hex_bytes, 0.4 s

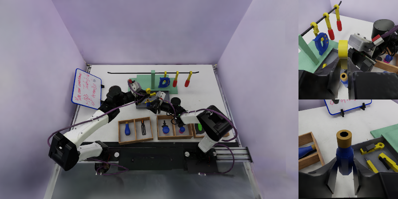R -12 819 449, -94 9 34, 35 4 94, 27. L -15 669 443, 90 5 43, 43 4 -90, 12. Camera 950, -1 86 52, 100 1 0

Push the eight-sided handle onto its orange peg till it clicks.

8398118207FD8A979AFFF7CF7FF7E480B75B79CFFF
